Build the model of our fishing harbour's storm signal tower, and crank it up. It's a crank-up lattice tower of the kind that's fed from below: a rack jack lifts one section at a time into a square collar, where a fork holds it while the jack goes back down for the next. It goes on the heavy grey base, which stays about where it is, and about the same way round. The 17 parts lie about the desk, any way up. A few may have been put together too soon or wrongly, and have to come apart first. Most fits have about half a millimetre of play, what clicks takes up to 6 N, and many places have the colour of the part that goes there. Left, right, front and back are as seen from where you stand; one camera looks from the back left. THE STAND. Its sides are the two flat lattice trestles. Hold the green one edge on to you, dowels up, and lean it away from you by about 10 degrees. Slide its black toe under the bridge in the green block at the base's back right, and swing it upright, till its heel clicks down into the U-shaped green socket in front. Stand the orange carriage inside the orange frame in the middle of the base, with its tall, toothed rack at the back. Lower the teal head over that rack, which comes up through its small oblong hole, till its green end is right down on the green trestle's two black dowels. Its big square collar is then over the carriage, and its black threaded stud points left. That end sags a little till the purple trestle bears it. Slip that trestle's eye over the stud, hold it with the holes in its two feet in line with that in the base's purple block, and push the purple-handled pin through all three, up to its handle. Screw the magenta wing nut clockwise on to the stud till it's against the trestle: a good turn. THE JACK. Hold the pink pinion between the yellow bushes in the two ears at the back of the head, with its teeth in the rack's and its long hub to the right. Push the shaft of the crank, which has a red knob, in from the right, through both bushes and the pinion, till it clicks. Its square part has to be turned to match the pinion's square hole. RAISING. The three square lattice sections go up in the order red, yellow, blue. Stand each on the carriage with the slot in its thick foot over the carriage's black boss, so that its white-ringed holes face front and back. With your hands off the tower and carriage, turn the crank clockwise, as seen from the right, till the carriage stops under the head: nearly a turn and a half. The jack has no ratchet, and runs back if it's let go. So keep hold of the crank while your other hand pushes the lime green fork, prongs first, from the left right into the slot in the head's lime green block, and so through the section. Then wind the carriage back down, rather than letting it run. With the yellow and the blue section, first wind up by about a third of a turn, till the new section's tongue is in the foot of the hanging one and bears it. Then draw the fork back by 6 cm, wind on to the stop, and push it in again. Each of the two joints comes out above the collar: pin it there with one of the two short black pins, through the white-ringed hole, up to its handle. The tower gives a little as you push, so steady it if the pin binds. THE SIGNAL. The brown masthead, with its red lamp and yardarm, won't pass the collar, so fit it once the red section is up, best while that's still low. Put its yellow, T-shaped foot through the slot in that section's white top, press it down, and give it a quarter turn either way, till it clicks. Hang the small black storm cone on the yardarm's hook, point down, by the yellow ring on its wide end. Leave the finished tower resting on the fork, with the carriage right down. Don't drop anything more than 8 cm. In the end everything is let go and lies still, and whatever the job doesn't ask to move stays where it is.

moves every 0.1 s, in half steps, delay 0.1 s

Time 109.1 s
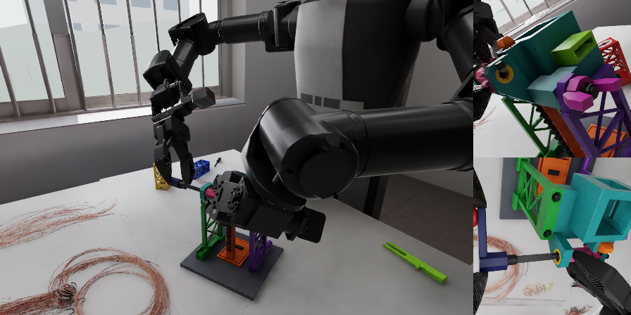C522 R469579391519570431458443430067e471496512 L489573376466541585469580449022e582519336

R510498494
R512498492
R513498494
R513496494
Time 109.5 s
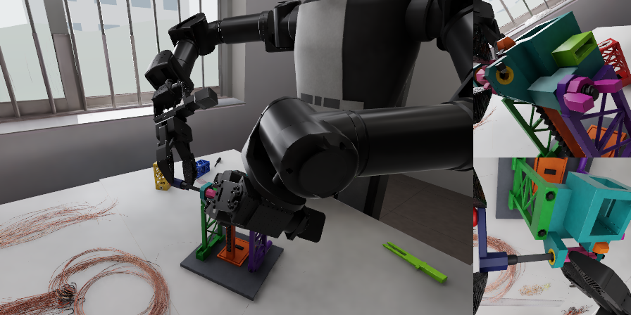C522 R470579390519570431458442430067e471496511 L489573376466541585469580449024e582519336

R512498495
R513498494
R515498492
R513498494
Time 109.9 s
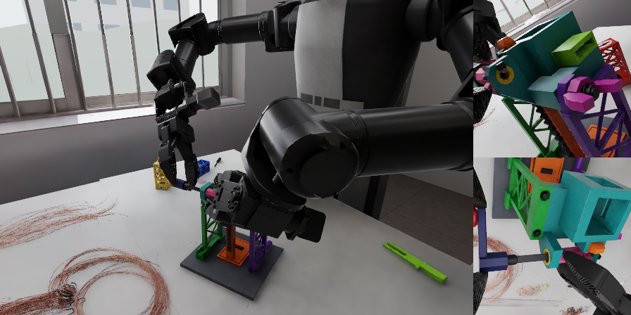C522 R472579389519570431458442430067e471496511 L489573376466541585469580449024e582519336

R512498495
R513498494
R513498494
R513498494
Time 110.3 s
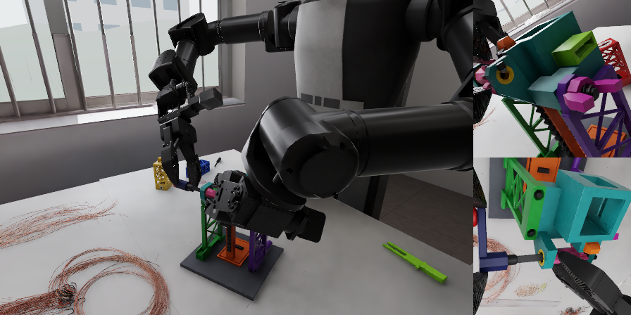C522 R473579388519570431458442430067e470496510 L489573376466541585469580449024e582519336

R513498494
R513498494
R514498495
R513498494
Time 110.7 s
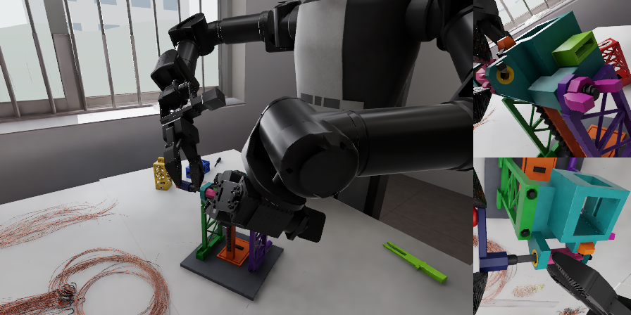C522 R475579387519570431458442430067e470496510 L489573376466541585469580449024e582519336

R513498494
R512498495
R512498495
R513498494
